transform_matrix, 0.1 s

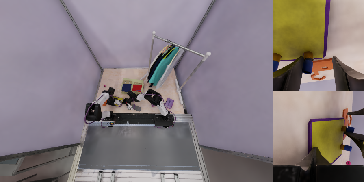R 173 189 19, -41 80 -44, 11 52 85, 0. L 170 335 38, -6 7 -100, -97 22 7, 50. Camera -164 -15 962, 47 3 -88, 1 -100 -3
right matrix: -0.907 0.115 -0.406 0.173 -0.294 0.518 0.803 0.189 0.303 0.848 -0.436 0.019; gripper: 0.000
left matrix: -0.224 -0.973 -0.061 0.170 -0.973 0.220 0.066 0.335 -0.051 0.074 -0.996 0.038; gripper: 0.050

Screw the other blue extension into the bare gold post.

right matrix: -0.906 0.126 -0.403 0.171 -0.278 0.540 0.794 0.187 0.318 0.832 -0.454 0.012
left matrix: 0.242 -0.970 -0.014 0.192 -0.969 -0.242 0.054 0.333 -0.056 0.001 -0.998 0.047
